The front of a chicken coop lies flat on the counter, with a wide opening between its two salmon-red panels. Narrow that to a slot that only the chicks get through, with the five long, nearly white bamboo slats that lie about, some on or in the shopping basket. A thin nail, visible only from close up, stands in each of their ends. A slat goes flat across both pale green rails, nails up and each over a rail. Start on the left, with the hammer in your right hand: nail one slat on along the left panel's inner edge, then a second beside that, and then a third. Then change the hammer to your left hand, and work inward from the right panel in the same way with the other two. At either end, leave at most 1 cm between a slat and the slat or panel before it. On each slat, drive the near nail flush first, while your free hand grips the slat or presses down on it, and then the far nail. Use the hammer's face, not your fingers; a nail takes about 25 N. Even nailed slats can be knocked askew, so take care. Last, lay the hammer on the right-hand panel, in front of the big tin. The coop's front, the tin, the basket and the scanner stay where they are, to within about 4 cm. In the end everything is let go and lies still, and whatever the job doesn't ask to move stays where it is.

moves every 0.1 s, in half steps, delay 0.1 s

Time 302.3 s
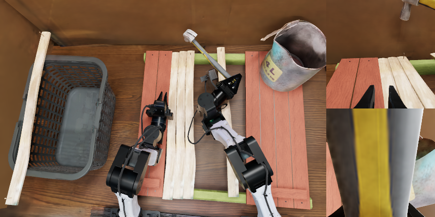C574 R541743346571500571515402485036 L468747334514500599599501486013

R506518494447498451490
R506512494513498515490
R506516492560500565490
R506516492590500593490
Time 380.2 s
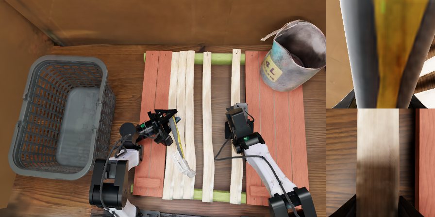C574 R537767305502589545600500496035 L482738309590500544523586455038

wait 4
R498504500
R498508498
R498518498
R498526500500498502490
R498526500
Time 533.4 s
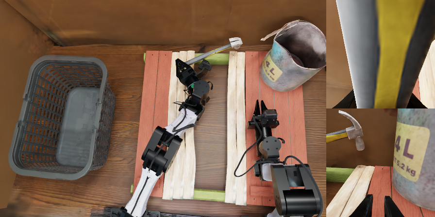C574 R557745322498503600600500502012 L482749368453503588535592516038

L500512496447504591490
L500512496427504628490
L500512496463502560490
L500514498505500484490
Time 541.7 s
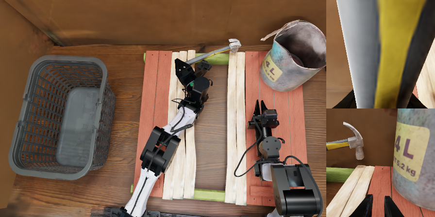C574 R557745322498503600600500502012 L481754368454511588520598498038

L502438464518526465490
L506418458524532459490
L510408457527538454490
L511414455525540454490
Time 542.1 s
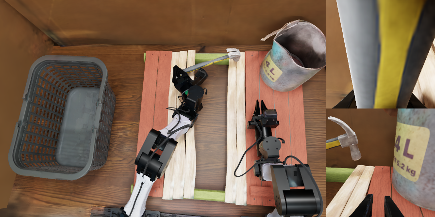C574 R557745322498503600600500502012 L480751361468512594535594500038

L513432451522544459490
L513450447516544463490
L515462445514546467490
R504496492498496498525 L515464443512548473490
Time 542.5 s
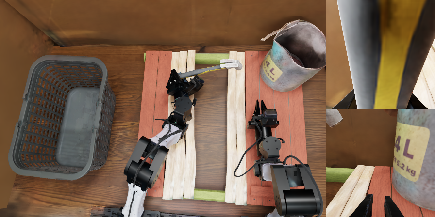C574 R557745322498503600600500502012 L480745353489506599555583501038

R505494484496492498525 L517464441511550477490
R514484461492482498537 L516464439509554487490
R517470441488472497525 L518468435508556496490
R510458427488462495515 L520474431506558506490
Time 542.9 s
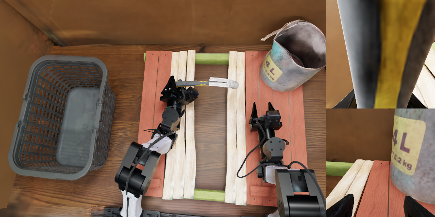C574 R561746318494511599600500506061 L480741345512501599564576492038

R493450422492452492500 L522480429507560512490
R468454430497446486500 L524484424507562514490
R450458437501444480500 L523488422507562518490
R429466452506444472500 L523492418507562520490
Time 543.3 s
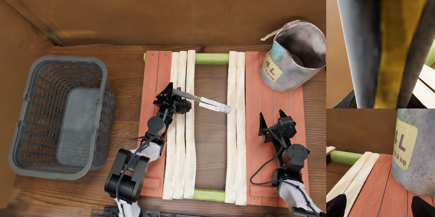C574 R562739308476519595597498525064 L480737336538498593560577477038

R422464465514448465500 L523494416509562519490
R418460473518450463500 L523498413509564519490
R416452477522452463500 L521504411507564520490
R416440477528452462500 L521508409505564520490
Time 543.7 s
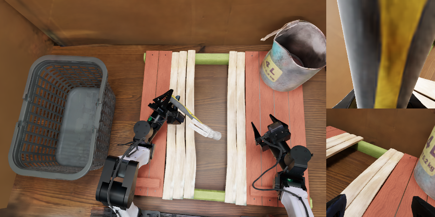C574 R552738302458524588587484546064 L480733326562495578548581466038

R418438475530452462500 L521512407505562518490
R420440469532452464500 L527518408503562518490
R422438467534452466500 L533526412499562520490
R424438460534452468500 L554530427497560520490
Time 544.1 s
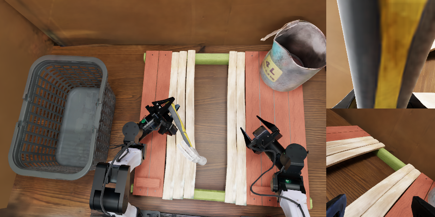C574 R541732298443524579571465562064 L482731316582497557532585458038

R425438456536452468500 L569520440503558520490
R431440456536456472500 L584508457507554520490
R437442456537458476500 L596506462507550518490
R448448461531464480500 L588506467509542516490
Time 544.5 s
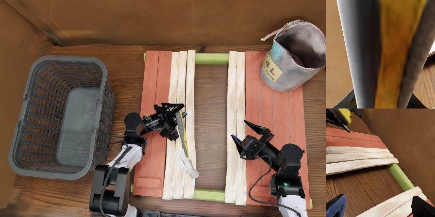C574 R532727291432524569551448569064 L493731311594504534513586451038

R449450459529464482500 L586508465509540514490
R449448455531464484500 L584514463505540514490
R453450455531466486500 L582516461503540514490
R451446447533462486500 L584520457503542512490
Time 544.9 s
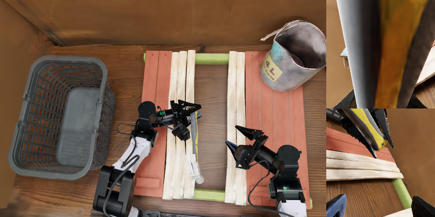C574 R526723286424524560535437569064 L506726308598509517500589454038

R446444439535458484500 L583524453503542512490
R457450452529466488500 L560532458500534508490
R459448446533466490500 L542532463500528506490
R456450434535462490500 L532536466494524506490
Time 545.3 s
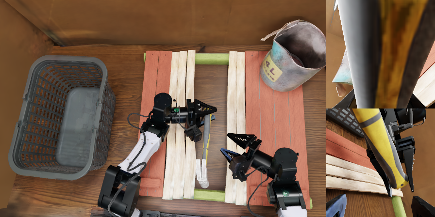C574 R520719279417524551520428566064 L516724305599512504491591460038

R453442421539456490500 L524538471492520506490
R457440422541458490500 L518538471490518505490
R466450438536466494500 L512540473490516503490
R465456448530470494500 L509542475486514503490
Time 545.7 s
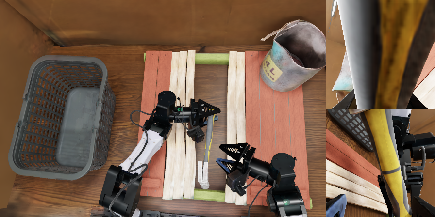C574 R514713269410522539504417556064 L518724304599513502488592462038

R465464454524474497500 L509542475486514503490
R468466460522476497500 L509540475486514503490
R476470467518482499500 L507534478488512503490
R477474475514484499500 L505520484494508502490
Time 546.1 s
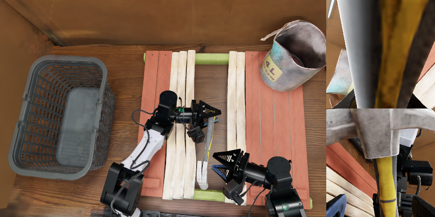C574 R510711264408522531496413549064 L519728303599514497486590458038

R475476479512488499500 L501510488
R475478483510490499500 L500504494
R477482489510492499500 L500504498
R484482495508496502500 L500504498
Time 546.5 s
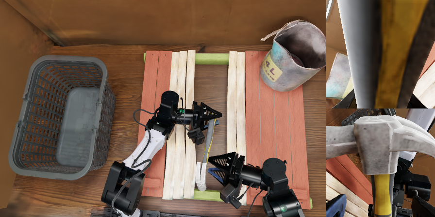C574 R507710261406522527492412546064 L520728301599514495485590458038

R484482499508496502500
R482486501
R484488499
R490486499
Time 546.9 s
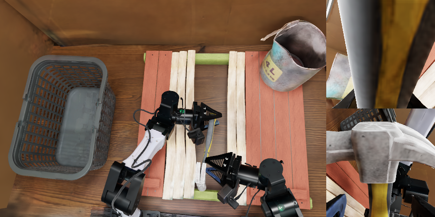C574 R505710262406522526492411544064 L520728301599514495485589458038

R494486498
R494484496
R494484494
R494484494
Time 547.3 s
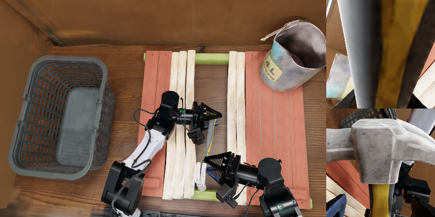C574 R504710262406522526491411544064 L520728301599514495485589458038

R496484496
R498488498
R500492498
R500496498
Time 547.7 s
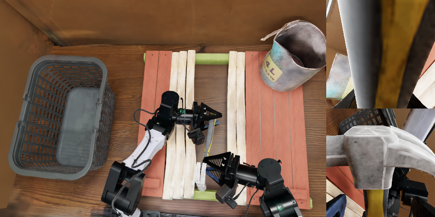C574 R504709262406521526492410544064 L520728301599514495485589458038

hold
hold
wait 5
R494502500500500498476
R488504503498498496476
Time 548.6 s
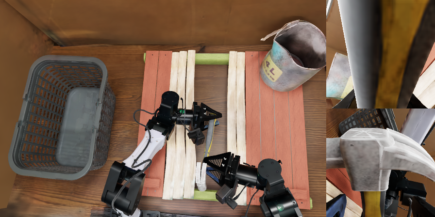C574 R504708261406521526492410543053 L520729301599515495485589458038

R486506507498500494488
R487512511498500494500
R487516511498500492500
R487516511498500492500
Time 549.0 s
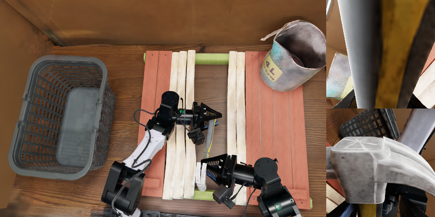C574 R501708261405522524490411544041 L520729301599515495485589458038

R490512509500502494493
R496512506500502494493
R500510506
R500510508
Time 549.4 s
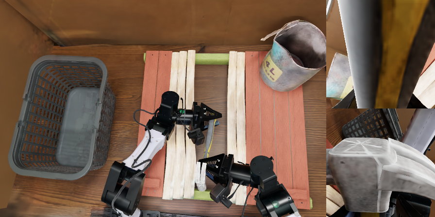C574 R500709262406524523488411544035 L520729301599515495485589457038

R500508508
R500510508
R500508506500502498466
R500506502500502498466
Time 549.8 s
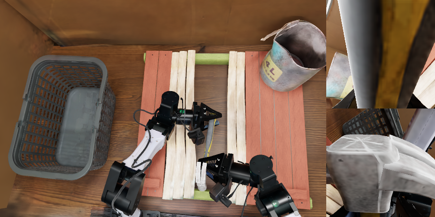C574 R500710262406526523487412545025 L519729301599515495485589456038

R500500504504502500476
R500500504502502500476
R500500502502500502476
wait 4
L500498500502502500534
L500498500502502500534
L502496500504502498526
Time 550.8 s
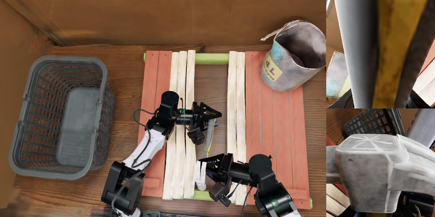C574 R500710263407526526487411544025 L519729300599515494484587453070

R502500492 L500496506510498499500
R501494490 L500498508510498499500
R499492490 L498500508510498499500
R499492488 L491502517508498500500
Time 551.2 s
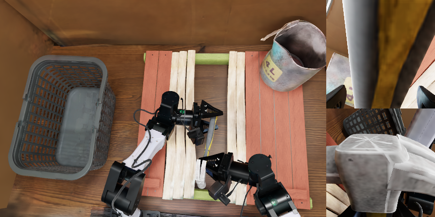C574 R500711263407526525487411544025 L520729300599514493484587454070

R499494490 L481504525508498500500
R500494494 L466508538502496502500
R500496496 L451514551498494502500
L443516555492488504500
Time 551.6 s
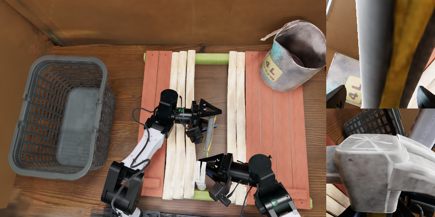C574 R500710262406525523487411544025 L516728304599515495484588455070

L447516549488486505500
R504498504496504500490 L460506534483480509500
R509498510494508500490 L469500524475474512500
R515496521486516503490 L475492517469466514500
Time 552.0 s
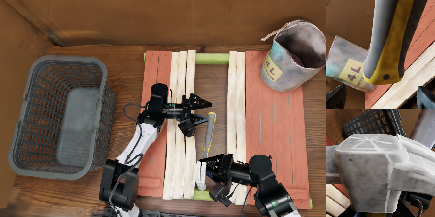C574 R500710262406525523488411545025 L510731308598519500484582445070

R524496531480524505490 L475480514467460516500
R533494542472532508490 L472482508463458516500
R537494552469538510490 L472490508461456516500
R539494556465542510490 L468500506459454514500
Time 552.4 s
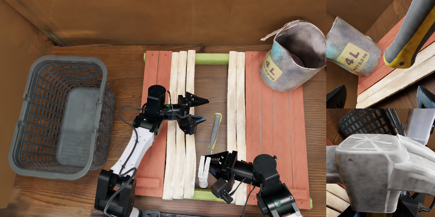C574 R504710266408525532497417556025 L507726309595527514489572431070

R541492558465544510490 L464502504461452512500
R544488560465544512490 L462502500461452510500
R546482559467546514490 L460500498462450508500
R548474559469546516490 L460502498462450506500
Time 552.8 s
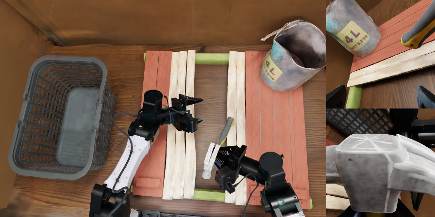C574 R510711273415528544513429570025 L503724309589536528502559419070

R549470557469546518490 L460502496462450506500
R551462557473546520490 L458504494462450504500
R553458557475546521490 L456504495466448504500
R555458555477548523490 L453504493468448502500
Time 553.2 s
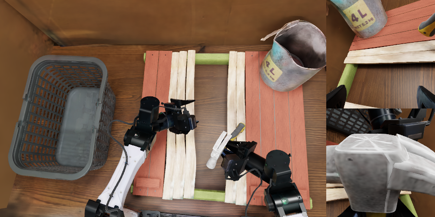C574 R517711279423530557534445576025 L497722307580544541520545413070

R557458555477548523490 L451506491468446500500
R559458553477548523490 L447508489470444498500
R561454552479548523490 L443508487472444496500
R561454549481548525490 L441508487474444496500
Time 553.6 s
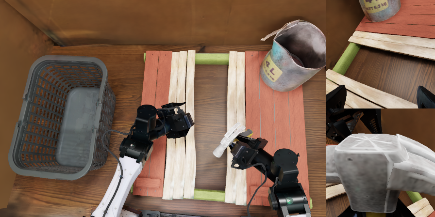C574 R526710285434532568556461573025 L491721305569549553541533415070

R563458546484548527490 L441508487474444494500
R567460544484548529490 L439508488474442494500
R569456542486548529490 L439510486476442493500
R570452540488548529490 L435508484479442491500
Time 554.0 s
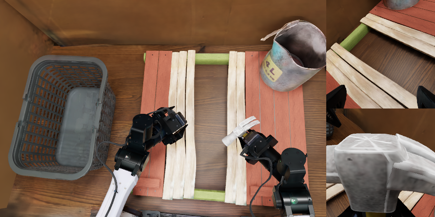C574 R534709289445533577575479563025 L483720302557554563562522425070

R570452540488548529490 L433510482481442489500
R568458538485546525490 L431510480483440489500
R568466538483544519490 L429512480485440487500
R564478536479540509490 L429512478487440487500
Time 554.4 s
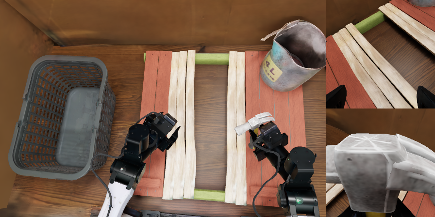C574 R543708293457536583588497547025 L475718298543555572580512442070

R562484536474536502490 L427512478487440487500
R560492535471528492490 L433512480487444489500
R558496537471524486490 L439512484489448489500
R556500535471520480490 L449514487492458492500
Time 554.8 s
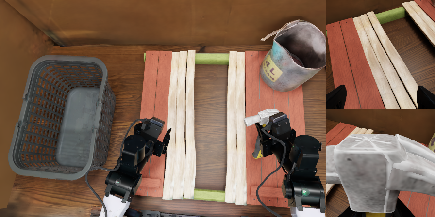C574 R550713295467556576594508534025 L467717294529556578593504463070

R554504535471516478490 L459514490494468494500
R556506535472514474490 L470516494494478498500
R558508535470514474490 L478516495494484500500
R556514533468512474490 L482518497496488502500
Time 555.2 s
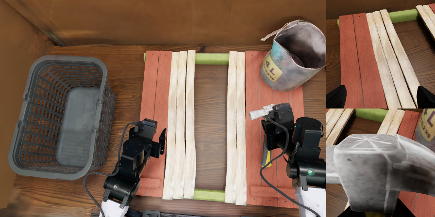C574 R556719297477576561596509526025 L463717293522557579596500473070

R556520533469510476490 L486516499496490502500
R552528531467506476490 L486514499496492504500
R548538527465504478490 L488514499496494504500
R543546523463502480490 L490514499498494504500
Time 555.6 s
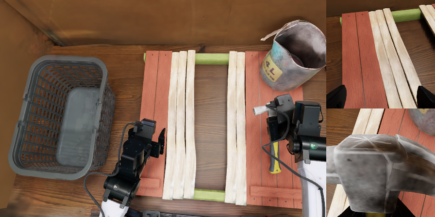C574 R561727299484590541598508520025 L462718293520557579597500475070

R543552519461500482490 L492510498
R541556518459498484490 L496504500
R541558518459498484490
R541562518459496484490
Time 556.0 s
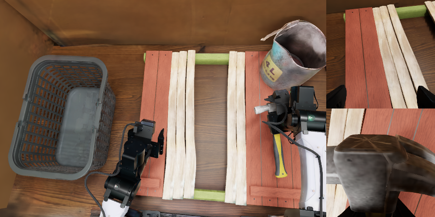C574 R565737300487598516598510517025 L461720293518558579597501477070

R539564514459496486490
R537566512463496486490
R535568510469496488490
R530568504477496487490
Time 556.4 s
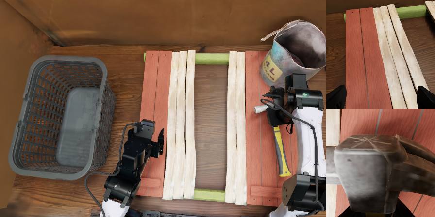C574 R568749302490599495598511515025 L461720293518558579597502477070

R526562500485494489490
R522548497491494490490
R519548489492496492490
R517552479486496493490
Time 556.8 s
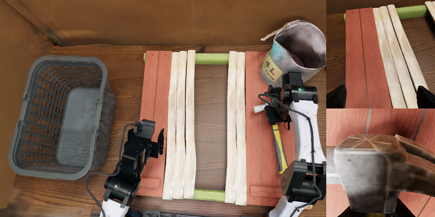C574 R569756304491599494598510515025 L461720293518558579597502477070

R517550477486496493490
R517546479488496493490
R517536479488496493490
R517534479488496493490
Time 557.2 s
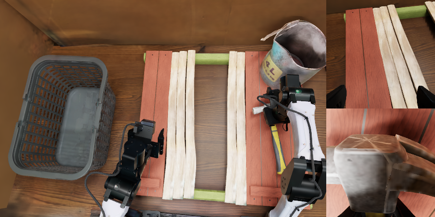C574 R569760304491599493598510515025 L461720293518558579597502477070

R517534481488496493490
R517538481488496493490
R517538479488496493490
R517536479488496493490
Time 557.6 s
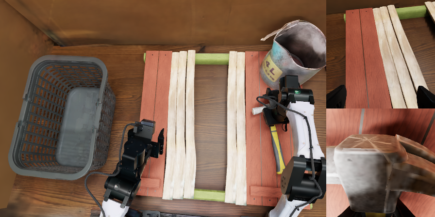C574 R569763304491599493598510515025 L461720293518558579597501477070

R517532477488496493490
R517528479488496493490
R517524479488496493490
R517522479488496493490
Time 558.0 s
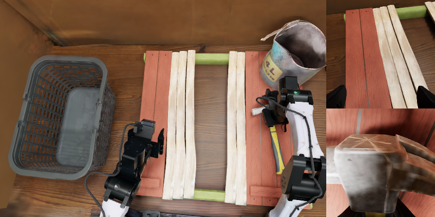C574 R569764304491599493598510515025 L461720293518558579597501477070

R517522479488496493490
R517522479488496493490
R515520481490496493490
R511514487492496494490
